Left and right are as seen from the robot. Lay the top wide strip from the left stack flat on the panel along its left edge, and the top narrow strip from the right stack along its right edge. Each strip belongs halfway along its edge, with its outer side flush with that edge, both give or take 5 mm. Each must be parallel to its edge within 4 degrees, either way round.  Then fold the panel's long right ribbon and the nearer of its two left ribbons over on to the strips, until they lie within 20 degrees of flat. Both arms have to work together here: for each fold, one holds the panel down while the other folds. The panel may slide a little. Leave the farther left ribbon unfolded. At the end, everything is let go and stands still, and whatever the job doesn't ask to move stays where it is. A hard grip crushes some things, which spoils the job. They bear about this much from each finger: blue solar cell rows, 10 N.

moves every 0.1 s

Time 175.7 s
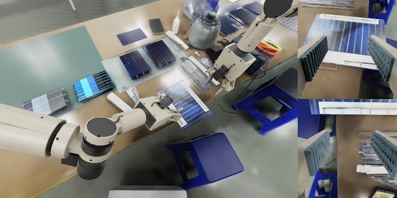C562 R564618327500600500450500586050e596520275 L524615308560564548562500422050e411557275 E500562

L499498500
hold
hold
hold
hold
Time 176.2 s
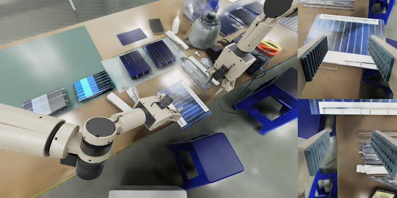C562 R564618327500600500450500586050e596520275 L523615308560564548562500422050e411557275 E500562

hold
hold
hold
hold
hold
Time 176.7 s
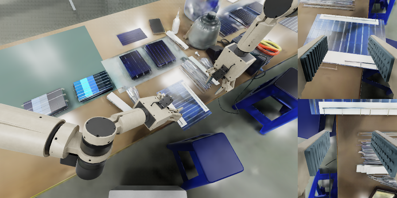C562 R564618327500600500450500586050e596520275 L523614308560564548562500422050e411557275 E500562

hold
hold
hold
hold
hold
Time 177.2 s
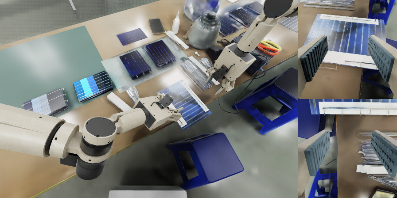C562 R564618327500600500450500586050e596520275 L523614308560564548562500422050e411557275 E500562

done
